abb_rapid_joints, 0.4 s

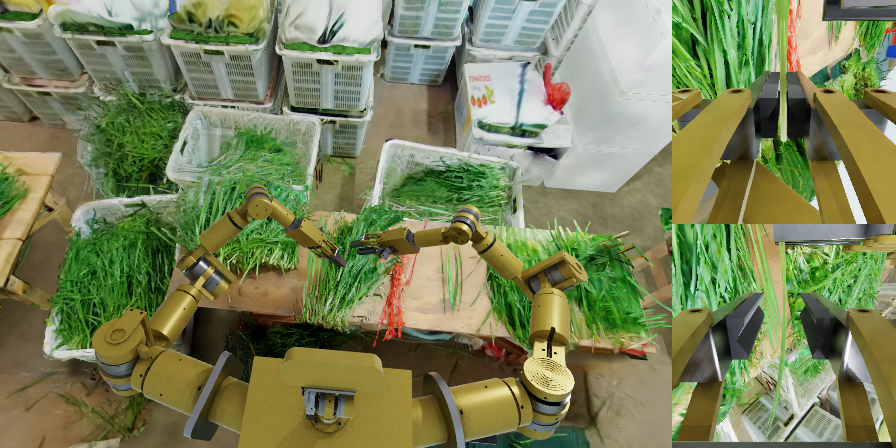R joints -28 54 39 -90 79 68 -108, 482 -53 228, 18 68 -71, 19 68 71, 30. L joints 21 85 -47 -63 -79 85 -45, 435 -1 201, -17 -68 -71, -19 -69 70, 5. Camera -128 2 1420, 50 2 -86, 8 -100 3
T_ROB_R: MoveAbsJ [-28.2,53.6,39.3,-90.2,79.3,68.2,-108.1], vmax, fine, tool0;
T_ROB_R: g_MoveTo 29.8;
T_ROB_L: MoveAbsJ [21.4,85.2,-46.9,-62.5,-78.8,84.8,-44.5], vmax, fine, tool0;
T_ROB_L: g_MoveTo 5.0;

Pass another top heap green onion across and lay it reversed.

T_ROB_R: MoveAbsJ [-29.2,57.3,38.4,-87.4,76.2,66.7,-108.1], vmax, fine, tool0;
T_ROB_R: g_MoveTo 31.0;
T_ROB_L: g_MoveTo 0.4;
